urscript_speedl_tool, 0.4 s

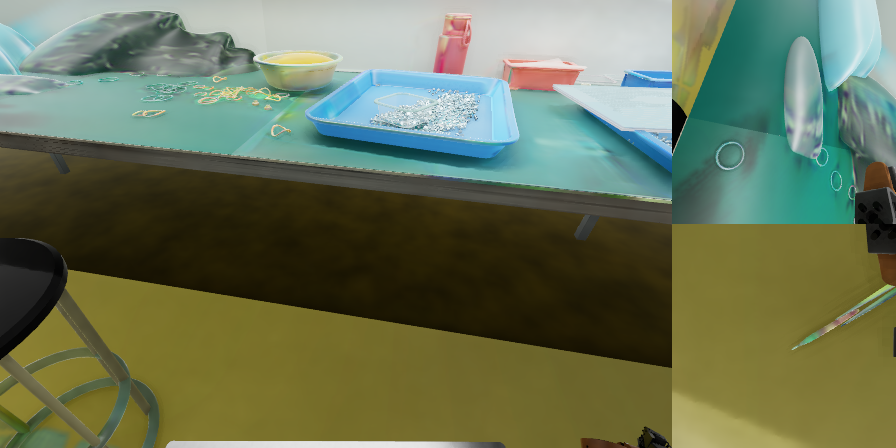R 793 968 212, -19 96 -20, -74 0 67, 17, tips -96 -82 141, -83 -96 142, -59 -111 139, -38 -90 42, -19 -109 34. L -651 -8 700, -5 81 58, -60 -49 63, 48, tips -95 74 149, -101 123 152, -77 141 150, -38 91 41, -19 109 34. Base. Camera 983, 0 59 81, 100 0 0

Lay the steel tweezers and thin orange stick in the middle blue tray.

speedl(in_tool([-0.001, 0.001, 0.006, 0.00, 0.01, 0.00]), a=5) # right
rq_move(227) # right
set_thumb([0.000, 0.000, 0.000]) # right
set_index([0.000, 0.000, 0.000]) # right
set_middle([0.000, 0.000, 0.000]) # right
set_ring([0.000, 0.000, 0.000]) # right
set_little([0.000, 0.000, 0.000]) # right
speedl(in_tool([0.000, 0.000, 0.000, 0.00, 0.00, 0.00]), a=5) # left
rq_move(175) # left
set_thumb([0.000, 0.000, 0.000]) # left
set_index([0.000, 0.000, 0.000]) # left
set_middle([0.000, 0.000, 0.000]) # left
set_ring([0.000, 0.000, 0.000]) # left
set_little([0.000, 0.000, 0.000]) # left
set_base([0.000, 0.000, 0.000])
